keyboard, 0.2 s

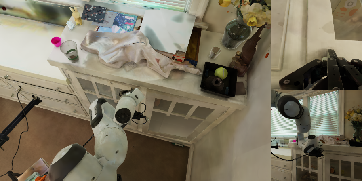R -26 1008 503, 8 71 70, -99 -1 13, 0. Camera 887, 0 89 45, 100 0 0

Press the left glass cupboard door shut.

> x1
